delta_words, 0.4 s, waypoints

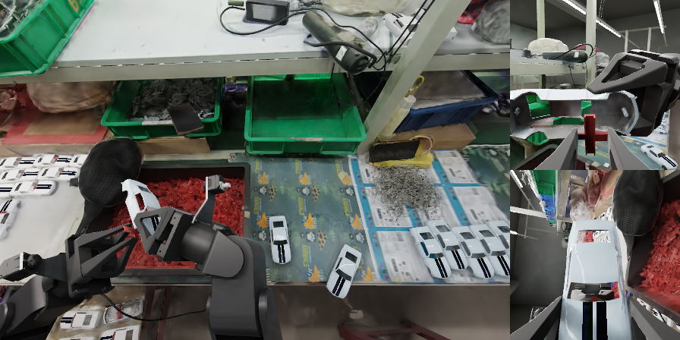R -185 345 110, -90 20 38, 28 95 15, 51. L -230 357 91, 81 -31 50, 51 -3 -86, 24. Camera 634, -3 85 52, 100 4 0

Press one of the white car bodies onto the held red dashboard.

R up 1 near 1 tipaway 0 close 13 L right 9 up 4 away 5 tipaway 1 close 13
